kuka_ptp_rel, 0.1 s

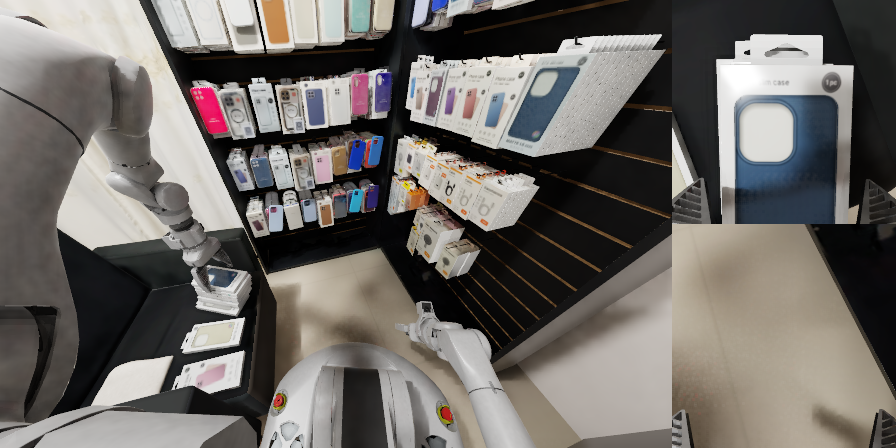R joints -67 0 0 -101 0 -56 0, 420 -229 -168, 48 0 -88, -1 -100 -1, 119. L joints -70 12 -140 -85 112 43 19, 432 500 126, 0 0 -100, 99 -15 0, 101. Base. Head 4 39. Camera 38 28 683, 78 8 -62, 6 -100 -5

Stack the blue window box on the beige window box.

L: PTP_REL {A1 0.00, A2 0.00, A3 -0.01, A4 -0.07, A5 0.00, A6 -0.13, A7 0.03}
L: GRIP(96.9)
